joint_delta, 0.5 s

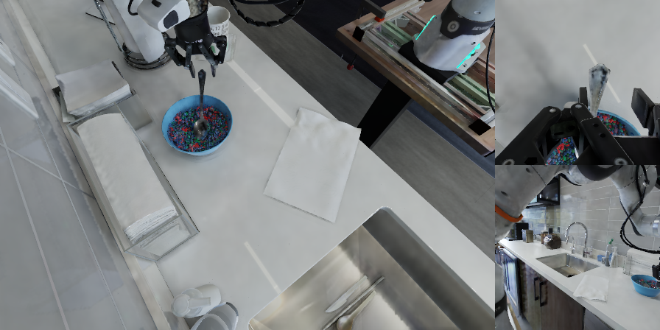R joints -32 43 14 -84 -12 124 -73, 661 -255 281, -4 -1 -100, -85 52 3, 48. Camera 837 218 739, -24 -37 -90, -83 55 0

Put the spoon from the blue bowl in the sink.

R501530497505502541509488
